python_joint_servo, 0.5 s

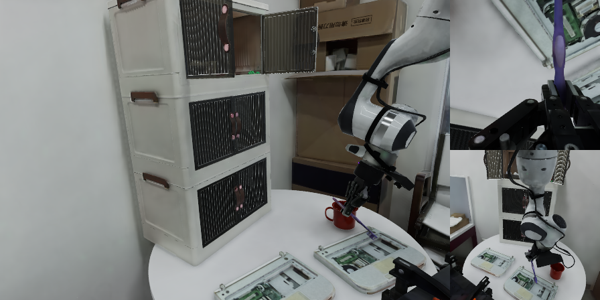R joints -52 46 21 -123 37 163 -120, 475 -202 155, 25 37 -90, -75 66 6, 13. Camera 18 501 580, 82 -50 -26, -53 -84 -6
arm.servo_j([-0.906, 0.808, 0.371, -2.155, 0.648, 2.837, -2.101])
arm.gripper.move(0.013)

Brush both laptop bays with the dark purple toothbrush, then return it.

arm.servo_j([-0.930, 0.916, 0.401, -2.087, 0.662, 2.902, -2.157])
arm.gripper.move(0.000)
